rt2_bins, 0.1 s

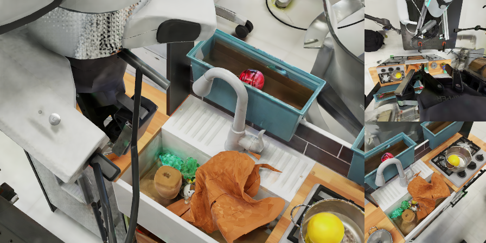R 352 -140 535, -3 25 -97, -4 97 25, 70. Camera 179 -400 941, 47 35 -81, 60 -80 0

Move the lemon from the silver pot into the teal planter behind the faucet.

0 135 123 120 126 127 134 54
